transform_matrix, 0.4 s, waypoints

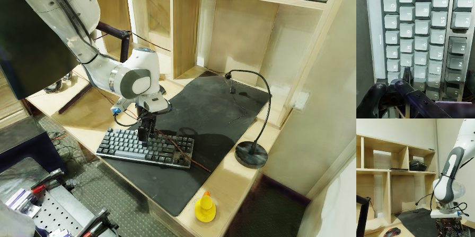R 488 -52 31, -15 -5 -99, 90 41 -16, 77. Camera 96 -467 630, 62 43 -66, 58 -82 1
matrix: -0.417 0.897 -0.150 0.488 0.909 0.414 -0.054 -0.052 0.013 -0.159 -0.987 0.031; gripper: 0.077

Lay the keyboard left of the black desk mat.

matrix: -0.417 0.898 -0.143 0.489 0.909 0.414 -0.051 -0.051 0.014 -0.151 -0.988 0.032; gripper: 0.029
